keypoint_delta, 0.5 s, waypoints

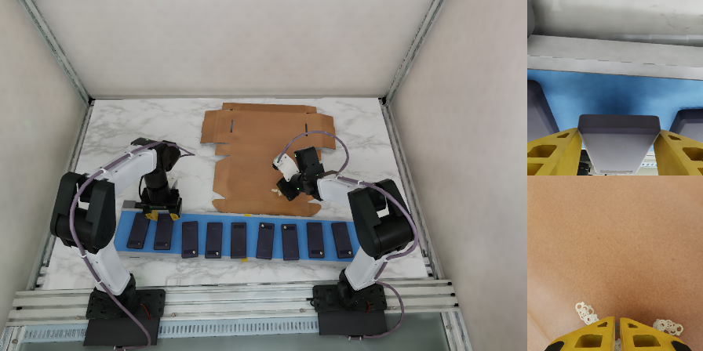R 93 943 515, -43 81 41, 70 1 72, 3. L -257 914 379, 0 95 -32, 100 1 2, 46. Camera 977, 3 87 50, 100 -4 0

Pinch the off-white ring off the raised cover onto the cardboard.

R499498501503500503497500497 L500500500454500499546500501
